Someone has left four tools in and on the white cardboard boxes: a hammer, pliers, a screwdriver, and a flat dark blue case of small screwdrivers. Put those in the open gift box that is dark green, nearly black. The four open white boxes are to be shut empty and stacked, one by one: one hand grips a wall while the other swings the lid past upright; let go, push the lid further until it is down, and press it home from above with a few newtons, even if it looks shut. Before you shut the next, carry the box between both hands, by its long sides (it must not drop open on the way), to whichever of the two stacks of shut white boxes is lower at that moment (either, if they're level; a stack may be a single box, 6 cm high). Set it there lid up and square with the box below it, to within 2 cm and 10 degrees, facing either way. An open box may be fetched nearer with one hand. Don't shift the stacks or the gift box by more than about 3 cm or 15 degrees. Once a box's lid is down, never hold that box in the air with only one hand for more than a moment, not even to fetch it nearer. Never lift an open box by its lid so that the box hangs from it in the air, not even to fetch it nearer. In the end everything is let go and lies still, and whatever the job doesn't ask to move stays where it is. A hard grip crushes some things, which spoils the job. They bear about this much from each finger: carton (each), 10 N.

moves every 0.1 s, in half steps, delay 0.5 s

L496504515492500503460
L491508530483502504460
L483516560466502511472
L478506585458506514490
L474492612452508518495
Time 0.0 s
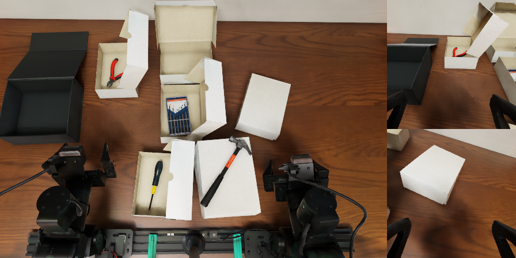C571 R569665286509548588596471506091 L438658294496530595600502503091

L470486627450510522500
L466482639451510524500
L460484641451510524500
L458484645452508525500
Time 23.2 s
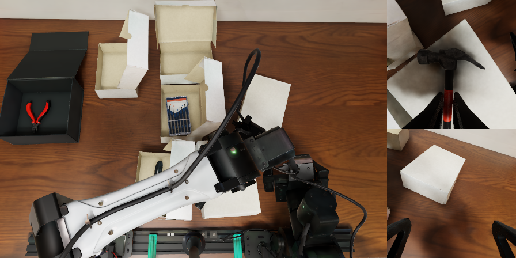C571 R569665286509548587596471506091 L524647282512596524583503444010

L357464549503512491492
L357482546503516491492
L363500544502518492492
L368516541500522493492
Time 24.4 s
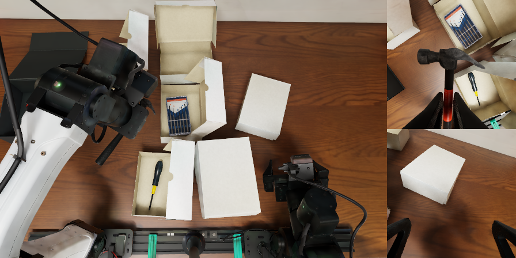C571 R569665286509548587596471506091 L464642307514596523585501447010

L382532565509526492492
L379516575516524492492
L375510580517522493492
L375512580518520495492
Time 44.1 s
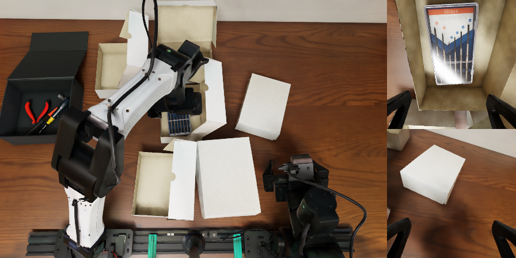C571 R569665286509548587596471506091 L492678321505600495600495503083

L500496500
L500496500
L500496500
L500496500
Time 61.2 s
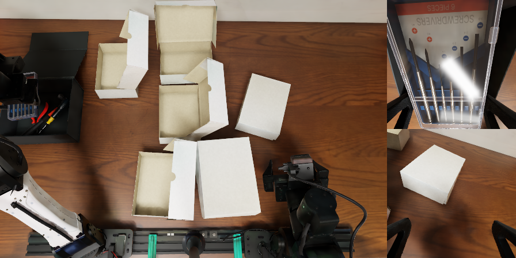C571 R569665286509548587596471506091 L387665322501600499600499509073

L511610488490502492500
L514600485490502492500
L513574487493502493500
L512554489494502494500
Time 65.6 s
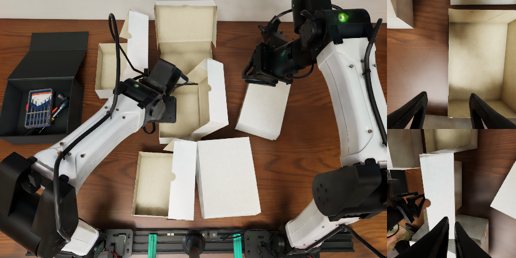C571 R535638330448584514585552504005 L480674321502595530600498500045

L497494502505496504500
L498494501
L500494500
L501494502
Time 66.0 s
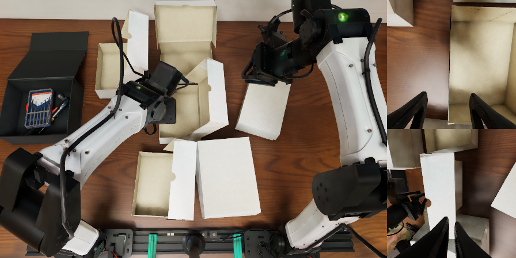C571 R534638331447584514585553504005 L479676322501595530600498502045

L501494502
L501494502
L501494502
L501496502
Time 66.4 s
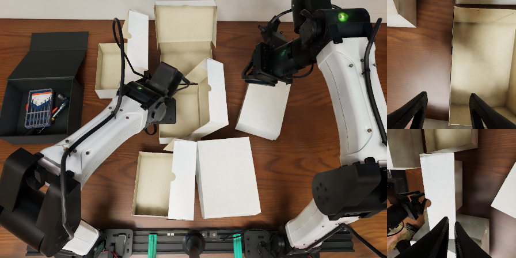C571 R534638331447584513585553504005 L479676322499595531600500503045

L501496502
L501496502
L500496500
L500496500
L500496500
L500496500
L500496500
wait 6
L501512502
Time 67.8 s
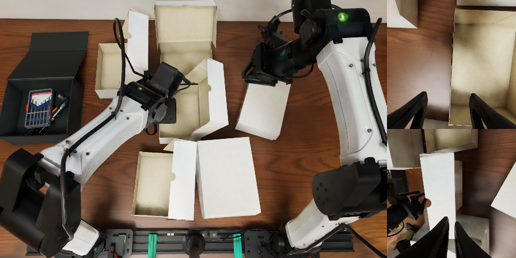C571 R534638331447584513585553504005 L479675322498595532600500504045

L501522502
L501546504
L499564503
L497576502492502503500
L493584497489502505500
L494572494489502505500
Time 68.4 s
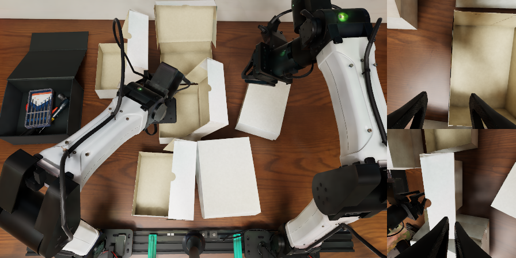C571 R534638331447584513585553504005 L479675323499594534600500504045

L494558494489502505500
L495542496491502504461
L494536494491502504461
L494532494491500504484
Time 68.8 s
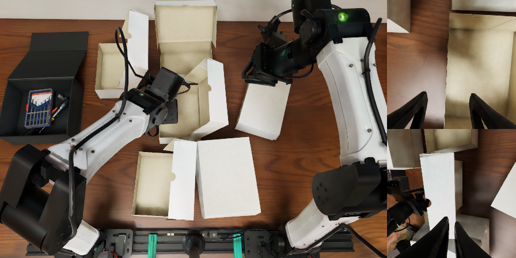C571 R534638331447584513585553504005 L480681324501593537600498503045

L494532494491500504500
L494532494491500504500
L494532494491500504500
L494530494491500504500
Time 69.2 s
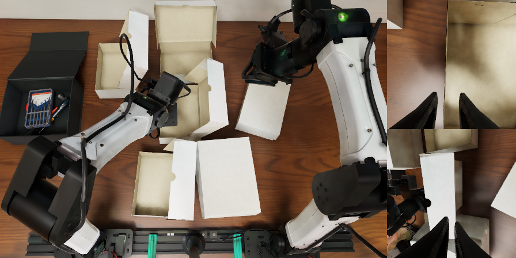C571 R534638331447584513585553504005 L480685325500593536600498503012

L496530493492500503500
L496528493491500501500
L496528493491500501500
L496528493491500501500
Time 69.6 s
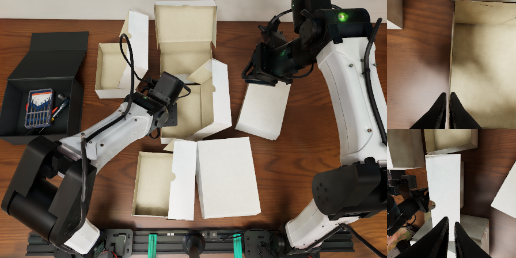C571 R535638331448584513585552504005 L480685325500593536600499502002

L496528493492500503500
L496528493492498503500
L496528493491498501500
R499502498 L496528493491500501540
R499504498500502500500 L496528493491500501540
R498504497 L495518496494498502522
R497506495 L496502501
R497506495 L498486501
R497506495 L499476498
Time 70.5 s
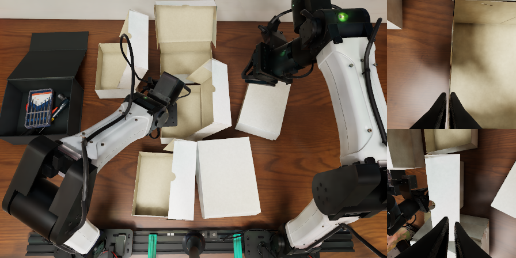C571 R535638331448584513585552504005 L480686324500594535600499502012

R497504495 L499446496
R496504493 L505414497505500497500
R496502493 L513382508513500494500
R497498495 L521360517519500489500
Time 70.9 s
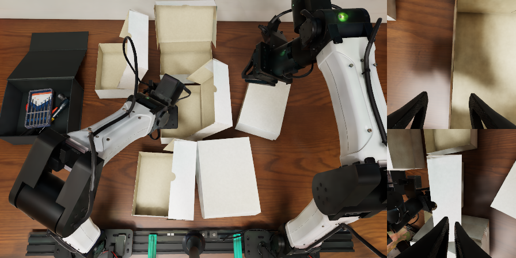C571 R535638331448584514585552503005 L480690323499595531600500502044

R498492497 L522390519519500489500
R498492497 L520426518516500492500
R498492497 L515466514511500495500
R499492498 L515482514509500496500
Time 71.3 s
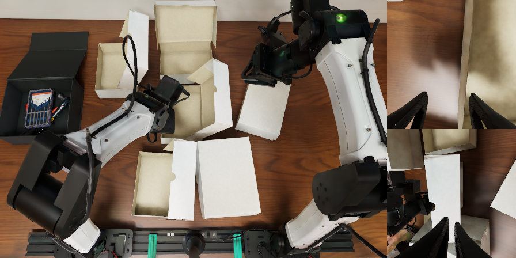C571 R535640331448584513585552502005 L477686318495597524600505502044

R499496498 L515482514509500496500
L512482511509500496500
L510484508508500497500
L509484506505500497500
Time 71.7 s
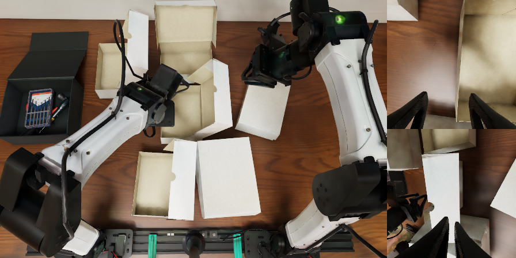C571 R535639330448584514585552502005 L478677320497596528600502502044

L507486503
L508486502
L507486503
L507486503
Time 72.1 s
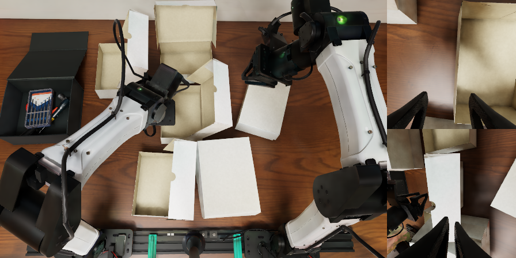C571 R535639330448584514585552502005 L478676321498595530600501502044

L507486503
L507486503
L505486504
L505488504
L503490505
L502494503
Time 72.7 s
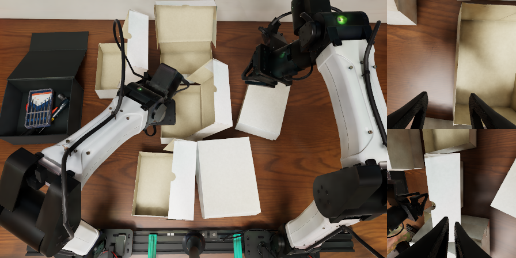C571 R535639330448584514585552502005 L478676321498595530600501503044

L502494503
L502496503
L501496502
hold
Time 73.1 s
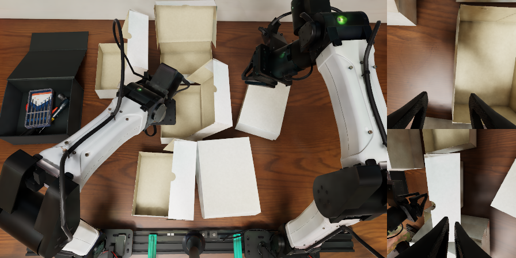C571 R535639330448584514585552502005 L479675321499595531600500503044

hold
hold
hold
L501512502
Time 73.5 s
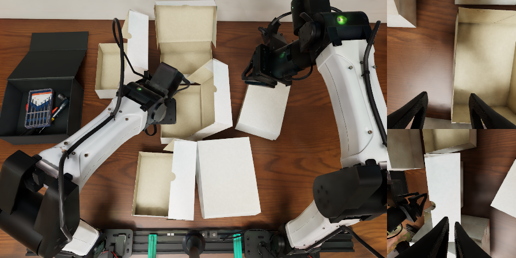C571 R535639330448584514585552502005 L479675321499595532600500503044

L504524502
L505550504
L504576499497502502500
L495598489490502507500
L487614477483502511500
L484600477483500511500
L484582477485500510500
L484564477487500509462
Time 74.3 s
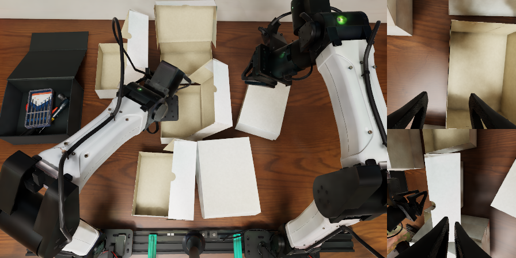C571 R535639330448584514585552502005 L482674325503593538600496502044

L484556477487500509462
L483554475487500509484
L483552475487500509500
L483552475487500509500
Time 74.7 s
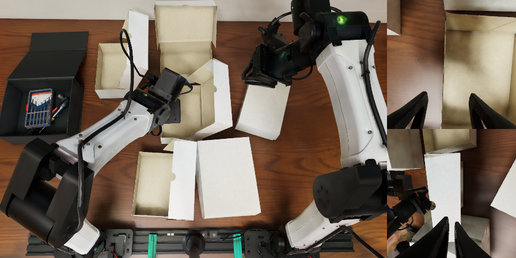C571 R535639330448584514585552502005 L483683326503593537600496502044

L483552475487500509500
L484552477487500509500
L485542478488500508500
L491520490493500504500
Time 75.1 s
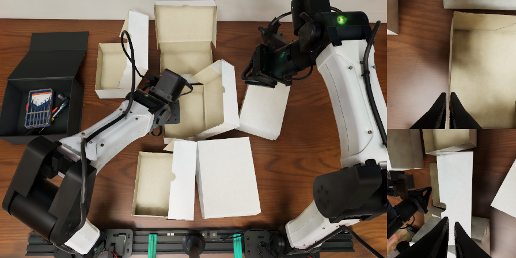C571 R535639330448584514585552502005 L483683326503593537600496502002

L496498501
L498492504
L498492504
L498492504
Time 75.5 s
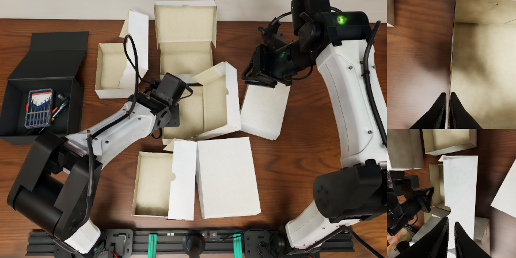C571 R535639330448584514585552502005 L481689324501594533600499502002

L499492503
L501492504
L501492504
L502492506
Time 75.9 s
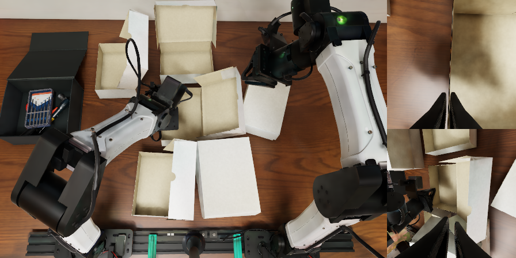C571 R535639330448584514585552502005 L481691323499595531600500502002

L503492505
L503492505
L502492506
L502492506
L503492505
L503494505
L503494505
L502494506
L502494506
L502494503
L502494503
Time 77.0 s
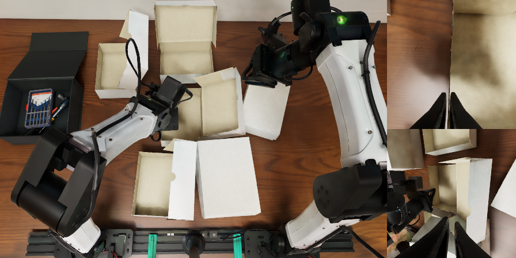C571 R535639330448584514585552502005 L481691322499595531600501501002

L502494503
L502496503
L501496502
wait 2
R503500498 L501496502502500499540
R506500494499502503500 L501498502502500499540
R507500493 L501498502502500499522
R507496493501504502500
R505494497 L499490498
R504496499 L499480496
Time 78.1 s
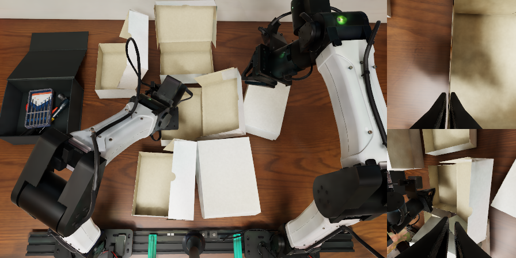C571 R535639330448584514585552502005 L481690323499595531600501501012

R504498502 L500452490
R504500502 L501430487
R504500502 L504414492
R504500502 L507410493
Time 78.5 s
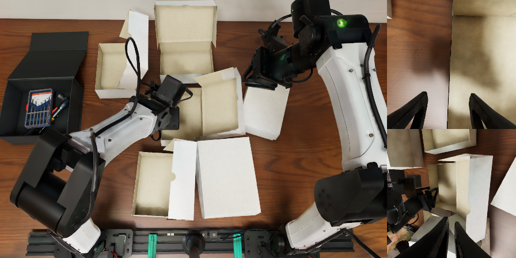C571 R535639329448584514585552502005 L481690323499595532600500501044

R504500502 L508444494
R504500502 L508476497
L503512498
L502530496
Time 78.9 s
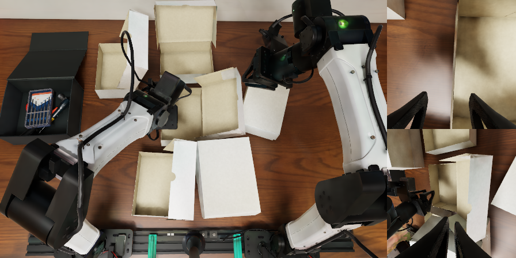C571 R535638329448584515585553502005 L480682321499595531600501501044

L502530496
L499532491493500504500
L495534486492500506500
L497532488492500506500
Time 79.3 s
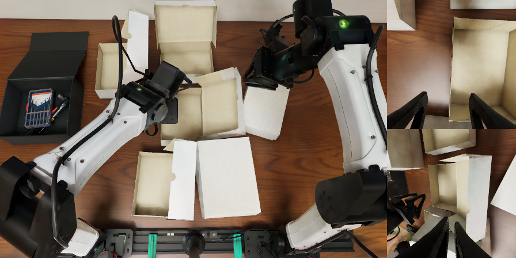C571 R535638329448584515585553501005 L480672321500594534600499501044

L495534486492500506500
L495534486492500506500
L495534486491500504500
L497528488492500503500
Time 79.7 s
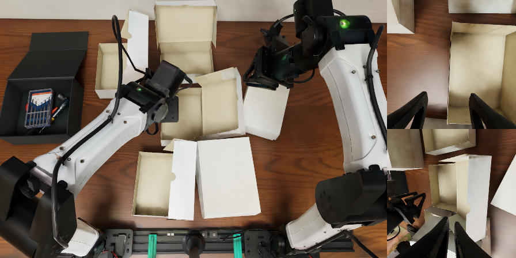C571 R535638329448584515585553501005 L481671322501593536600498501044

L498518494
L501508497
hold
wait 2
L502512499
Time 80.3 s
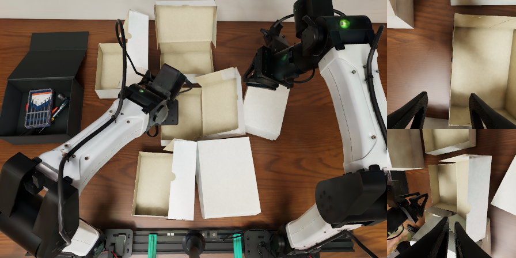C571 R535638329447584515585553501005 L480674321500594533600500501045

L503524501
L502546499
L500562500497502502500
L498564497
L498558497
L498540497
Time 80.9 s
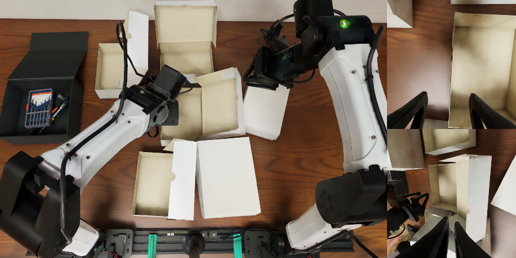C571 R535638329447584515585553501005 L481676321500594533600500501045

L499526498
L499512498500502500462
L500504500500502500462
L500502500500502500484
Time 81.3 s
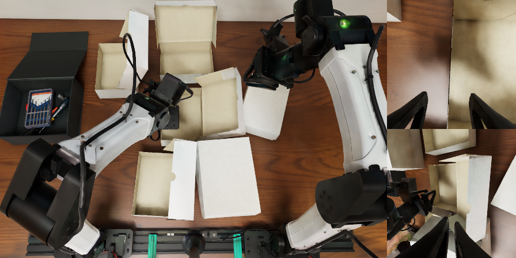C571 R535638329447584515585553501005 L481687321499595532600500501045

hold
hold
hold
hold
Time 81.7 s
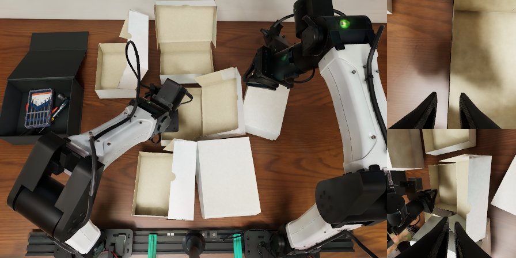C571 R535638329447584515585553501005 L481690321499595532600500501013

hold
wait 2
R512520497
R524540493
R547584480
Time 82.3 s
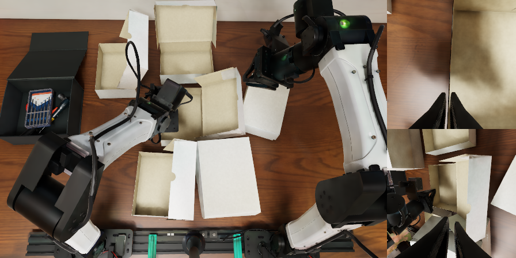C571 R535638329447584515585553501005 L481690321499595532600500501003

R561606469
R561614466
R552614467502494499500
R513600477503492501500
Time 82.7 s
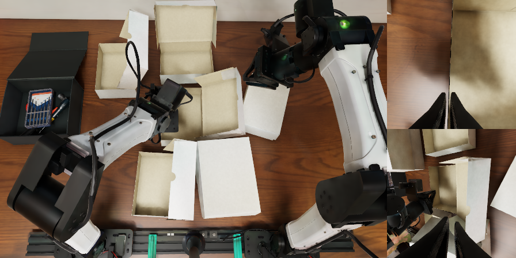C571 R537641330447584516585553500005 L481690321499595532600501500003

R480590485503492501500
R449556489500494500500
R431534484494494502500
R431500484491498501500
